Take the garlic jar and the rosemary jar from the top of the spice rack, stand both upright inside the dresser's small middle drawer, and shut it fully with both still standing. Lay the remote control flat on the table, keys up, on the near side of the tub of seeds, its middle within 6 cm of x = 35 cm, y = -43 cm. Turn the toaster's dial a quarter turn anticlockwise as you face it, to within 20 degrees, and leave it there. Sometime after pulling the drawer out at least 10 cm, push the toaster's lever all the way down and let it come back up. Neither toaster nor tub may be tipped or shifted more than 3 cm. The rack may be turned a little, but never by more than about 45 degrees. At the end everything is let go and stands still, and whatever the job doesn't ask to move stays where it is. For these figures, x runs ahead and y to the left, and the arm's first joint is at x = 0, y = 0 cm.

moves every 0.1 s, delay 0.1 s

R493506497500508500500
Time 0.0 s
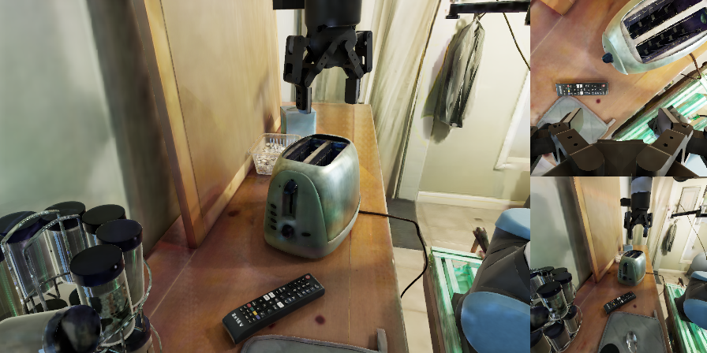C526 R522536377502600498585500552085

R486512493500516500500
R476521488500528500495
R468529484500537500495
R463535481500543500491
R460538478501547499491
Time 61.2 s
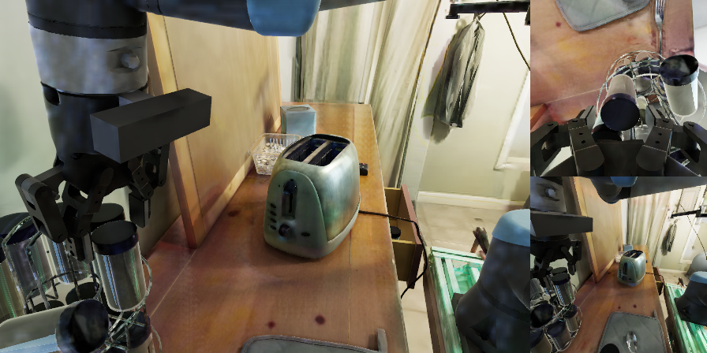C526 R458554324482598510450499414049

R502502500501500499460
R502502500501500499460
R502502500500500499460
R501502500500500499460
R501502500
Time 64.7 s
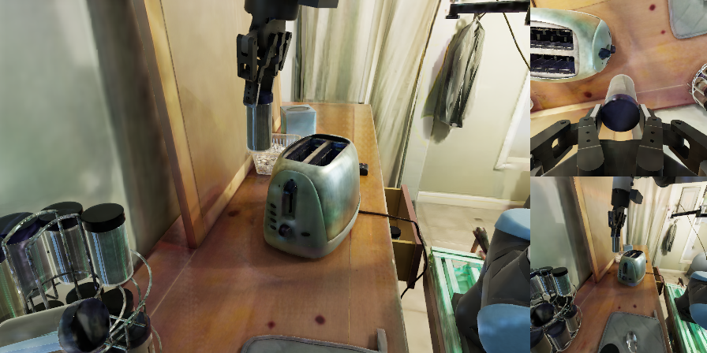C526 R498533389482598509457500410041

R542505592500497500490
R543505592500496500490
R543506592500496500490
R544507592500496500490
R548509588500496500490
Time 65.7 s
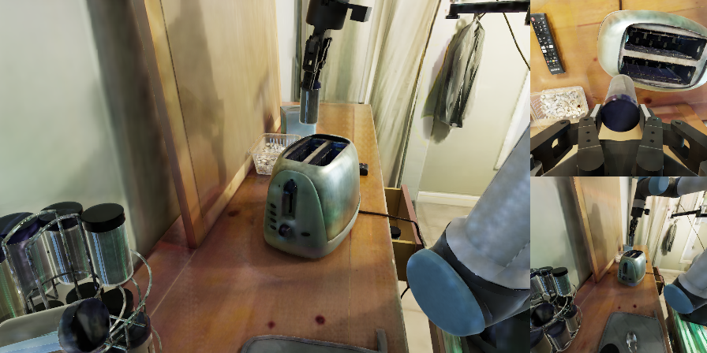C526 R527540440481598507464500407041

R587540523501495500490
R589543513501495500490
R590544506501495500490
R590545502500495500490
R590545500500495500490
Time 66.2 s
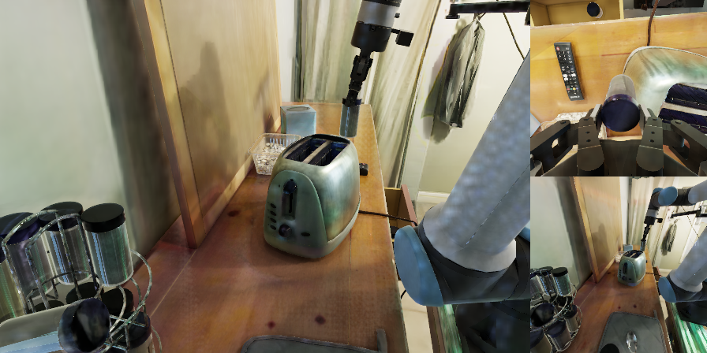C526 R553553446480598506470500405041

R590546499500495500490
R585549503500495500490
R581552507500496500490
R568556516500496500490
R557561524
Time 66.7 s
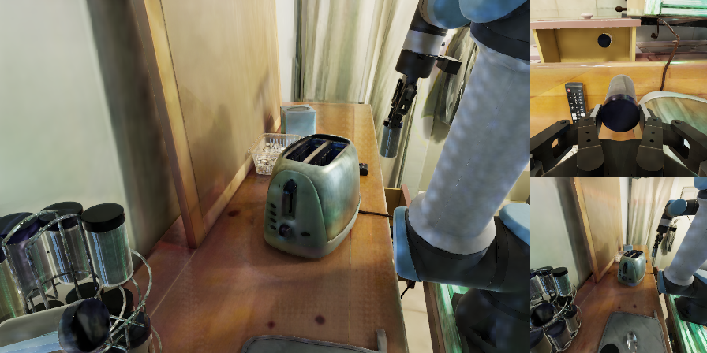C526 R579567447480598505475500403041

R542563533
R531565539
R523566543
R518566545
R515566546
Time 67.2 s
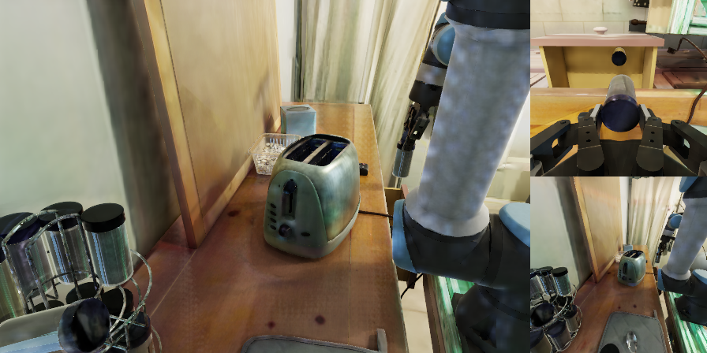C526 R589586458480598505476500403041

R514566547
R512563545
R511560542
R508544532
R505529521
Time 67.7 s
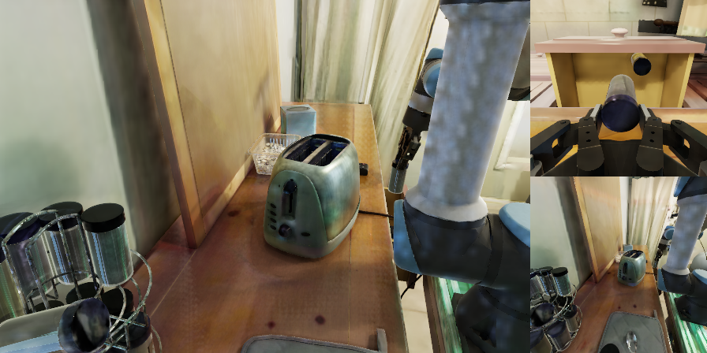C526 R593605471480598504476499403041

R503515512
R502507507
R501502504
R501500503
hold
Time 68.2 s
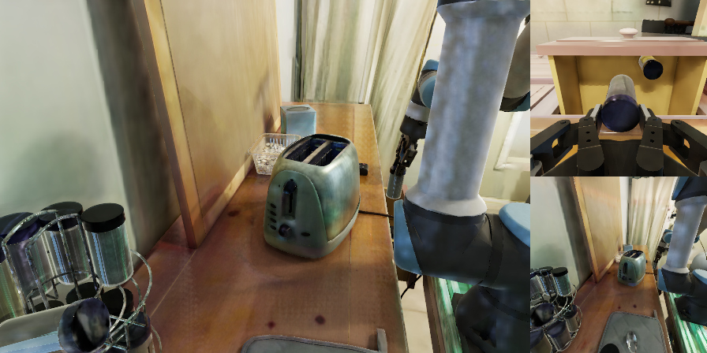C526 R594609474480598504476499403041

hold
hold
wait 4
R499512498
R499524498
R498542498
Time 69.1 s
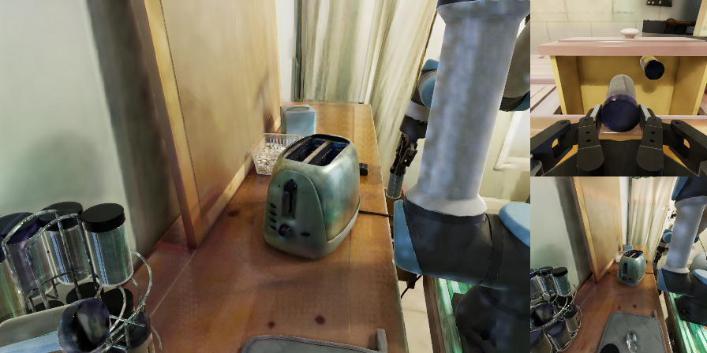C526 R594610475480598505476500403041

R498556498
R498566498
R499572498
R499571498
R499570498
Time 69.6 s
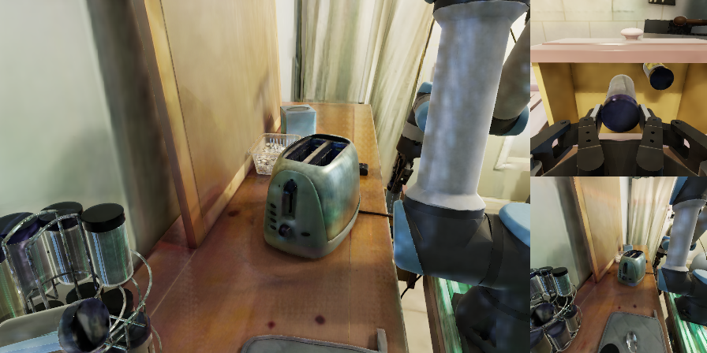C526 R594628475480598505476500403041

R499562498
R499555498
R499545498
R499537498
R499528498
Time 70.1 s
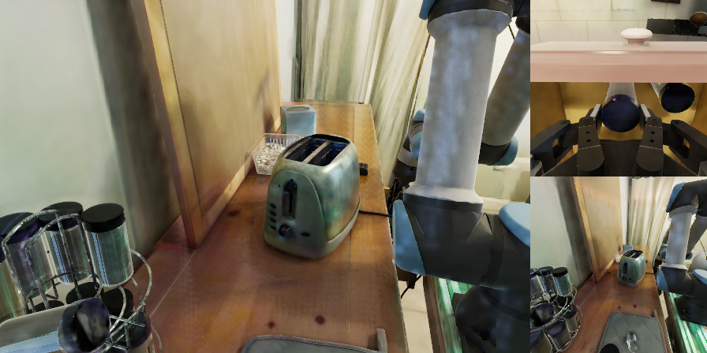C526 R594644475480598505476500403041

R499522498
R499515498
R499511498
R499507498500500500514
R499505498500500500514
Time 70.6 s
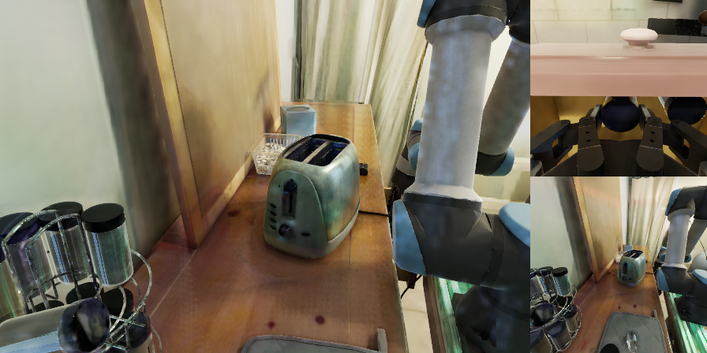C526 R594649474480598505476500403041

R499503498500500500514
R500502498500500500514
R500502499500500500514
hold
hold
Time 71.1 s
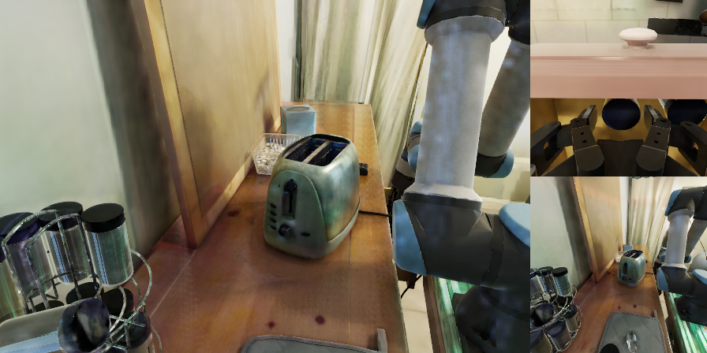C526 R593650474480598505476500403055

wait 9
R500488500
R500477500
R500460500
R500447501
R505436495501500501500
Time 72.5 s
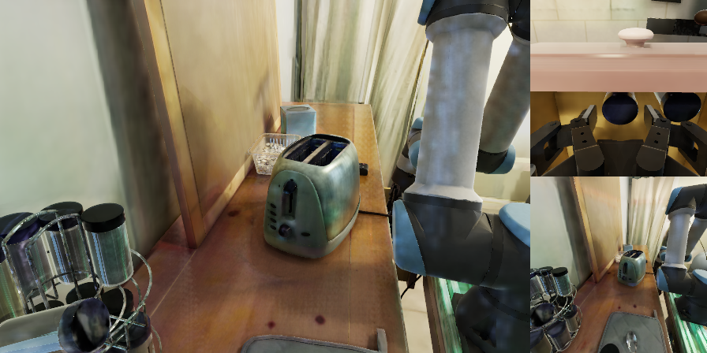C526 R593644474480598504476500403055

R509429489
R517439479501500503487
R524451470501500504487
R520468474501500503487
R514481480
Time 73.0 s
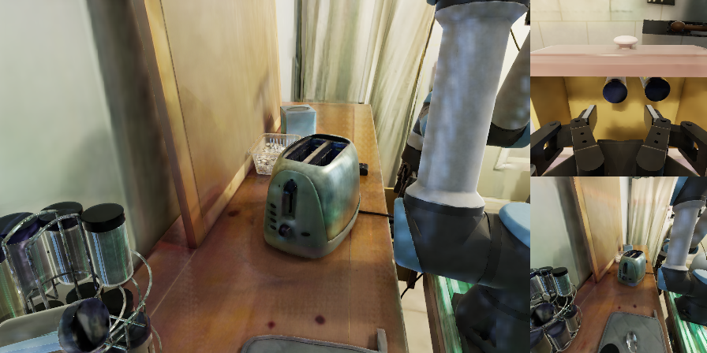C526 R598627469478597505476500403047

R508490488501500502495
R503495494
R501498497
R500499498
hold
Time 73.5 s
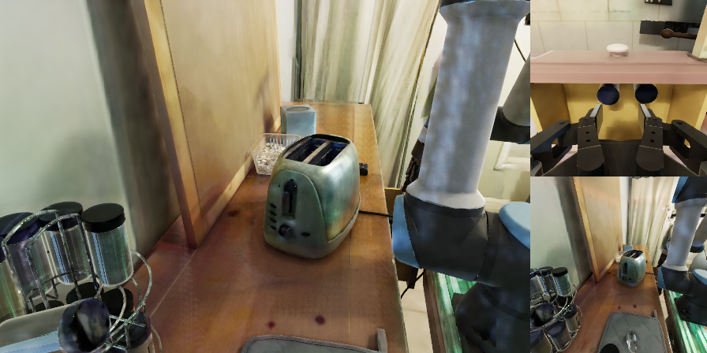C526 R600624466476597506476500403042

hold
hold
hold
hold
R514506498500500500490
R528511496500500501490
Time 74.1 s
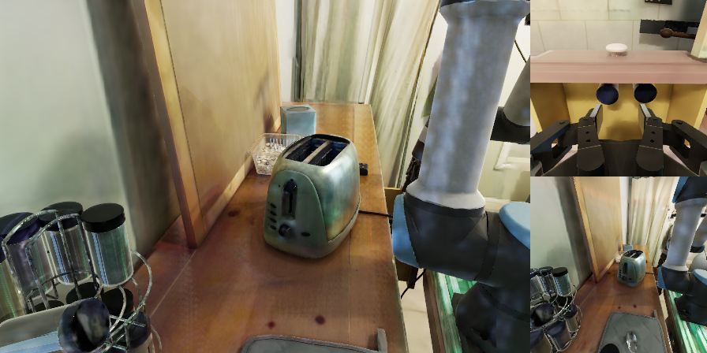C526 R600624466476597506476500403042

R548521493500500503475
R563529490501500504475
R563543489501500504472
R558555490501500504476
R544565491501500503480
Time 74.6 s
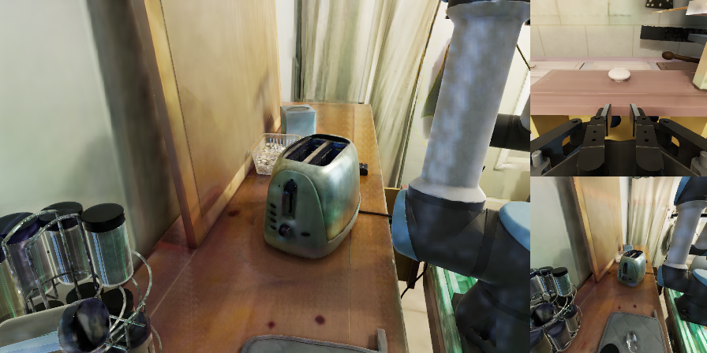C526 R615632463473596507476500403016

R531572493500500502486
R516568496500500501489
R504562499500500500493
R492546501
R483532503
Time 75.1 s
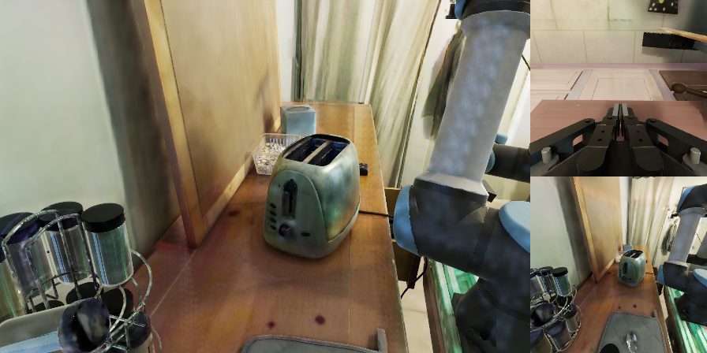C526 R622651462471596507476500403001

R478519505
R475511505
R466506508501500505500
R457504510502500508499
R447504513503500512499
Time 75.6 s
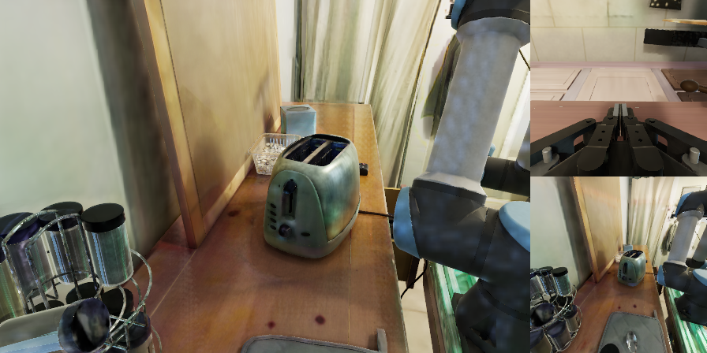C526 R615656464470595508476500403001

R440504514503500515499
R435504515503500517499
R433504515504500517499
R438503514503500514499
R444502513502500510499
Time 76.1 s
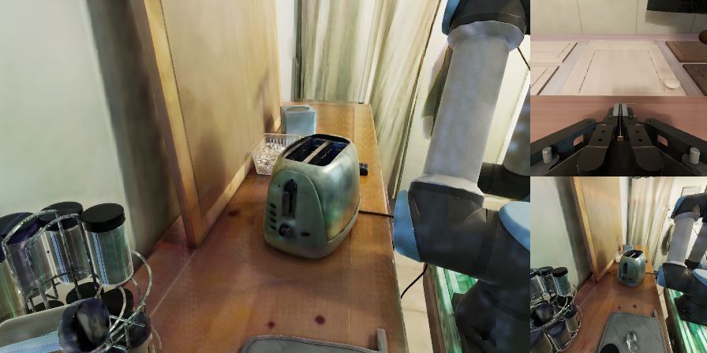C526 R597656468456589511476500403001

R455502510501500506499
R465502508500499503499
R473502506
R478501505
R484501504
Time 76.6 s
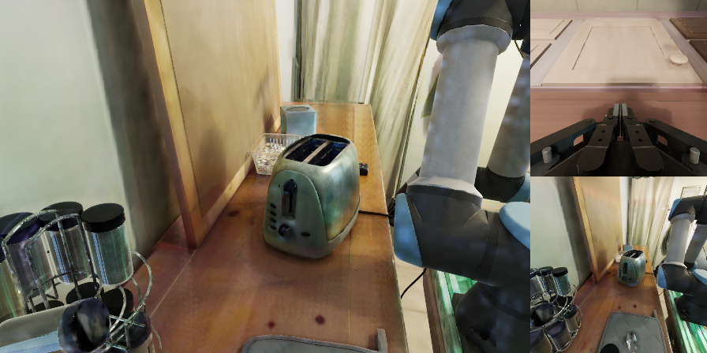C526 R586657471451587512476500403001

R489501502
R493501502
R496501501
R497501501
R498501501
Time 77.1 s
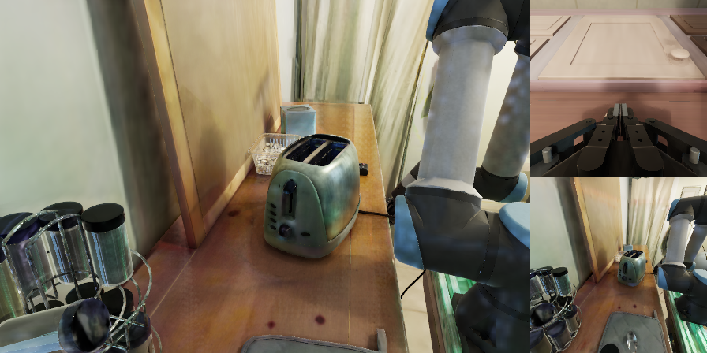C526 R584656471451587512476500403001

R498501501
R498501501
R498501501
R498501501
R498501501
R498501501
R498501501
R498501501
R507496498500500500514
R517490496500500500507
R523475495500500500530
R527461494500500500530
R527448494500500500540
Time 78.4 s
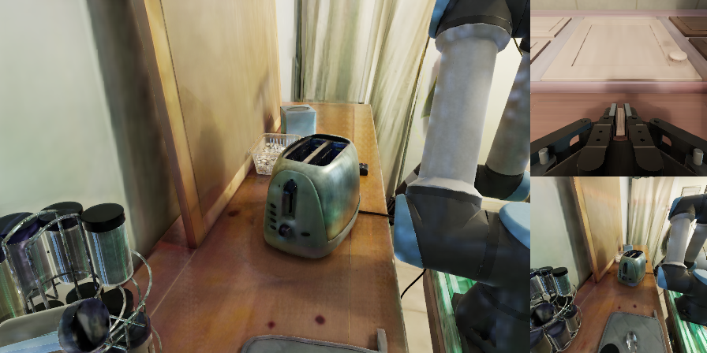C526 R587653471451587512476500403011

R526440494500500500540
R523441495500500500540
R521444496500500500540
R515459497500500500532
R511473499500500500522
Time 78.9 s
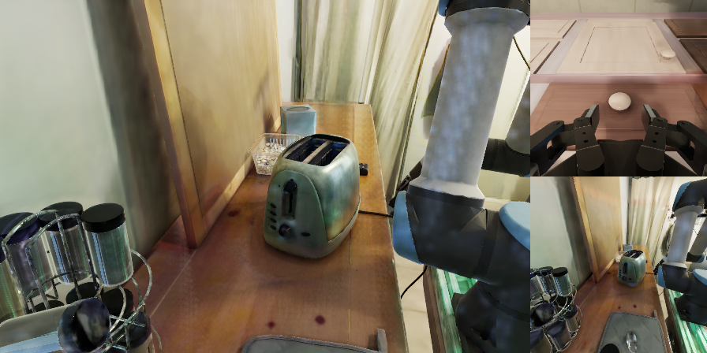C526 R594636469451586512476499403055

R507484500500500500517
R504492500500500499506
R503496501
R502498501
R502499501
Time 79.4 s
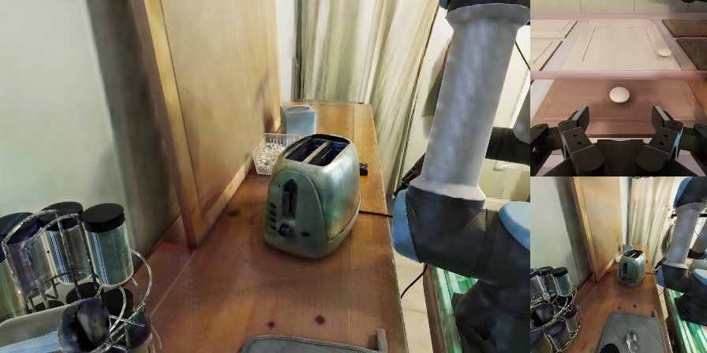C526 R595633469451587511476499403072

hold
hold
hold
hold
hold
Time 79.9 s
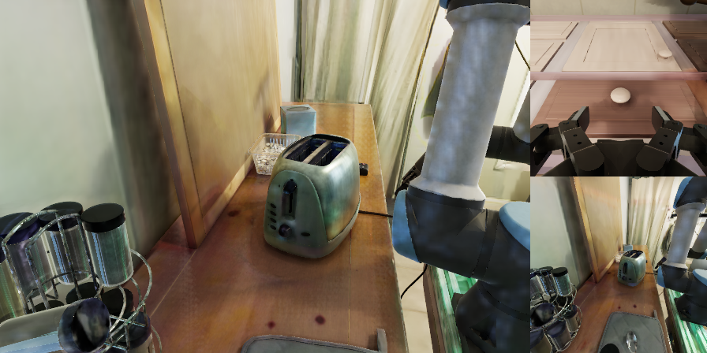C526 R596632469452587511476500403071

hold
hold
hold
hold
hold
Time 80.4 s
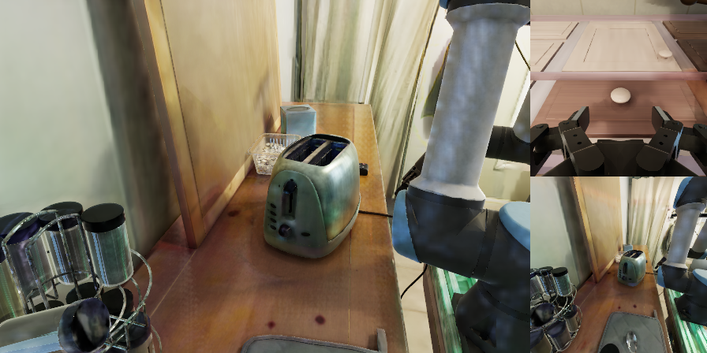C526 R596632469452587512476500403071

hold
hold
hold
hold
hold
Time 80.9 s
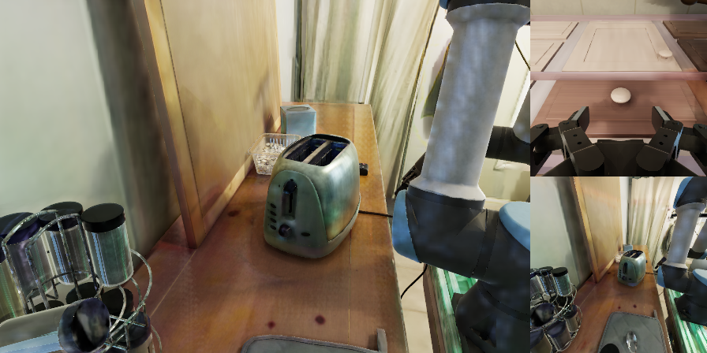C526 R596632469452587512476500403071

done
